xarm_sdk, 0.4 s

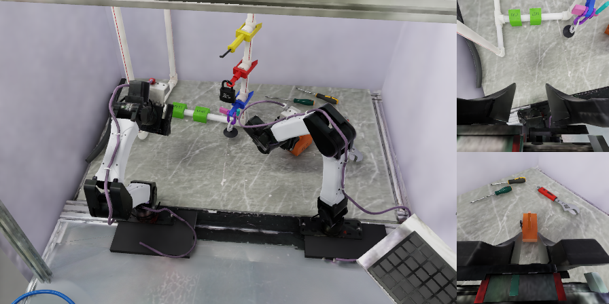R 328 -179 106, 76 -59 -25, -61 -79 2, 35. L 201 277 232, 70 -16 -69, -23 -97 -1, 69. Camera -740 -45 1165, 67 7 -74, 9 -100 -1
right.set_servo_cartesian([327.7, -178.9, 105.6, 176.4, -75.3, -34.1])
right.set_gripper_position(346)
left.set_servo_cartesian([201.0, 277.1, 231.8, -179.6, -46.3, -13.5])
left.set_gripper_position(677)

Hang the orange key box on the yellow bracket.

right.set_servo_cartesian([343.3, -189.1, 87.2, 175.4, -74.7, -33.4])
right.set_gripper_position(342)
left.set_servo_cartesian([200.9, 277.2, 231.9, -179.6, -46.2, -13.6])
